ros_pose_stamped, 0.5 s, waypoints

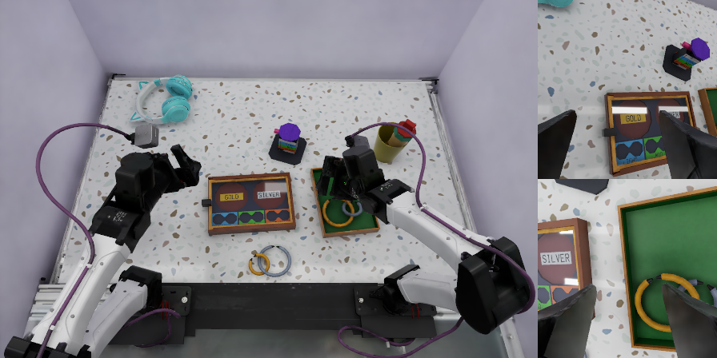R 281 -155 102, 66 23 -72, 3 -96 -27, 69. L 276 225 207, 89 -18 -42, -3 -94 35, 83. Camera -170 24 964, 48 -1 -88, 0 -100 1
right_pose: {position: {x: 0.2810, y: -0.1555, z: 0.1020}, orientation: {x: -0.926, y: 0.034, z: -0.350, w: 0.135}}
right_gripper: {position: 0.0691}
left_pose: {position: {x: 0.2755, y: 0.2246, z: 0.2071}, orientation: {x: 0.838, y: 0.081, z: 0.516, w: 0.158}}
left_gripper: {position: 0.0825}

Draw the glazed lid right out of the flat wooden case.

right_pose: {position: {x: 0.2852, y: -0.0851, z: 0.0974}, orientation: {x: -0.966, y: -0.008, z: -0.254, w: 0.052}}
right_gripper: {position: 0.0265}
left_pose: {position: {x: 0.2723, y: 0.2147, z: 0.1913}, orientation: {x: 0.874, y: -0.085, z: 0.456, w: 0.145}}
left_gripper: {position: 0.0714}
